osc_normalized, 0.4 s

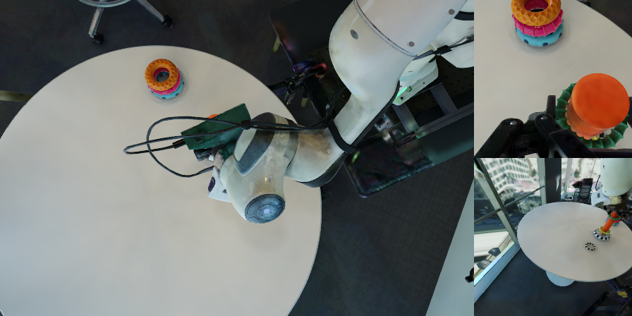R 505 -21 163, -1 -69 -72, -100 -1 2, 63. Camera 568 238 1066, -8 -18 -98, -91 41 0

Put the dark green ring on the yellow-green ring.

[-0.003, 0.001, -0.223, 0.004, -0.001, -0.006, 0.49]
